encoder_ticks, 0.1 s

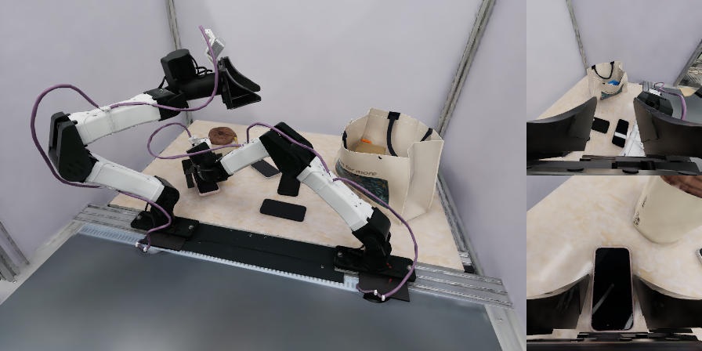R joints 74 148 109 6 34 19, 256 286 19, 72 51 -47, 58 -81 0, 86. L joints -34 45 48 10 39 -8, 176 61 397, 28 -95 17, -96 -28 0, 72. Camera -570 -147 668, 79 20 -57, 24 -97 0
2891,3730,3292,2111,2431,2263,86,1667,2564,2589,2167,2493,1959,72

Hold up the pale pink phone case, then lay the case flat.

2892,3735,3294,2103,2428,2260,60,1667,2564,2589,2167,2493,1959,73
